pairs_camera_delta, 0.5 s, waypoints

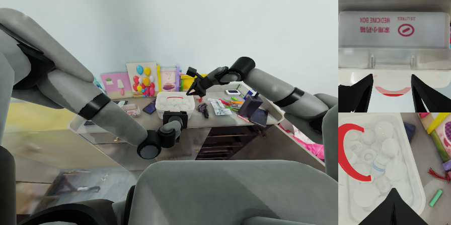R 107 -105 532, -65 35 67, 26 -73 63, 0. L 30 3 476, 5 -40 91, -100 -2 4, 51. Base. Camera 452, -2 -69 -72

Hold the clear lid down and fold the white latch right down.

R: position x=+8 y=+20 z=+9 rotation rx=-3.0 ry=+1.4 rz=-0.1 | L: position x=+0 y=+3 z=+0 rotation rx=+1.2 ry=+0.0 rz=-0.4 grip=-7
